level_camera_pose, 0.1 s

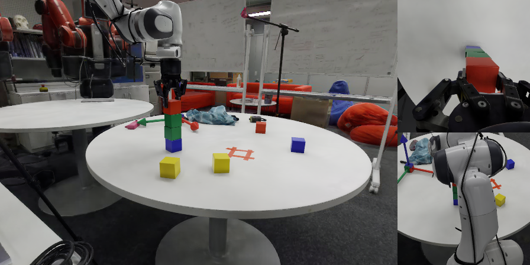R -102 140 846, 0 100 0, 76 0 65, 50. Camera 324, 0 28 96, 100 -1 0
R475535461500600500576500565050

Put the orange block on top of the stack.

R475535461500600500576500565078
